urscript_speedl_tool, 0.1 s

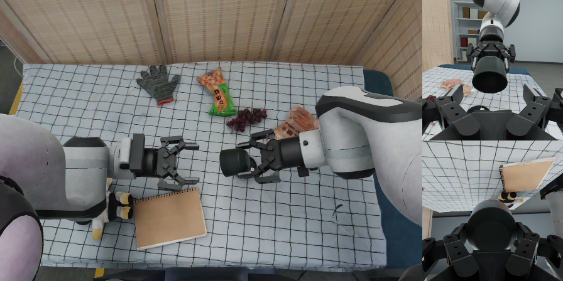R 82 687 224, -91 42 -3, 2 -2 -100, 67. L -38 683 215, 99 10 2, 2 -5 -100, 85. Camera 874, 0 93 38, 100 0 0

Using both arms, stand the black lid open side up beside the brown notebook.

speedl(in_tool([-0.069, 0.026, 0.037, -0.01, -0.82, -0.04]), a=5) # right
rq_move(175) # right
speedl(in_tool([-0.023, -0.004, 0.094, -0.02, 0.06, 0.03]), a=5) # left
rq_move(0) # left
